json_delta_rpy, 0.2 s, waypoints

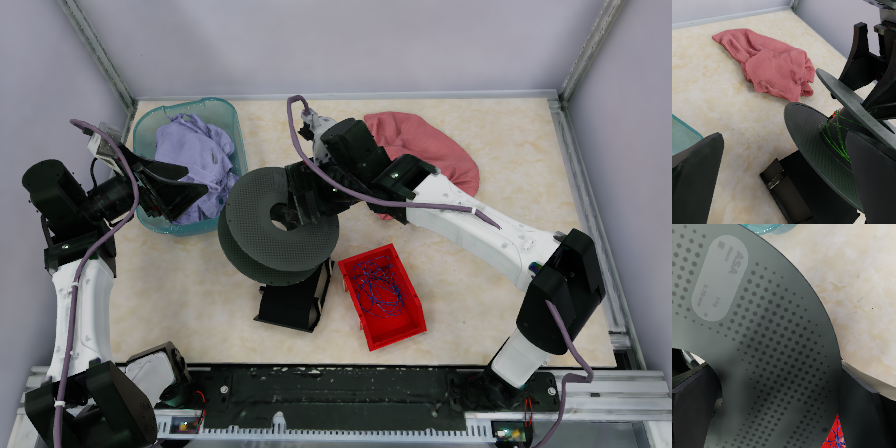R 281 51 228, 40 66 -63, 60 -71 -36, 78. L 292 246 301, 65 -76 -3, -69 -61 40, 88. Camera -166 -35 942, 49 4 -87, 1 -100 -4

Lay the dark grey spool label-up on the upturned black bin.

{"right": {"position": {"x": -22.2, "y": 0.0, "z": -17.0}, "rotation": {"roll": -15.9, "pitch": -3.7, "yaw": 0.9}, "grip": 0.43}, "left": {"position": {"x": -9.8, "y": 16.8, "z": -31.6}, "rotation": {"roll": 9.9, "pitch": -1.6, "yaw": 0.9}}}
